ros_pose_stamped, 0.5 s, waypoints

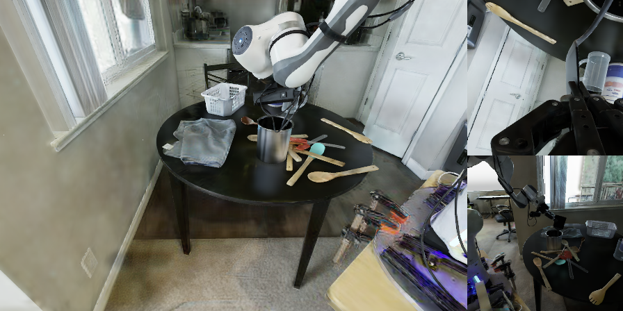R 592 -31 286, 13 -82 -55, 89 35 -30, 2. Camera 68 641 549, 65 -51 -56, -61 -80 2
pose: {position: {x: 0.5920, y: -0.0314, z: 0.2861}, orientation: {x: 0.436, y: 0.765, z: -0.369, w: 0.298}}
gripper: {position: 0.0024}

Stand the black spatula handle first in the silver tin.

pose: {position: {x: 0.5924, y: -0.0286, z: 0.2883}, orientation: {x: 0.437, y: 0.763, z: -0.371, w: 0.298}}
gripper: {position: 0.0556}
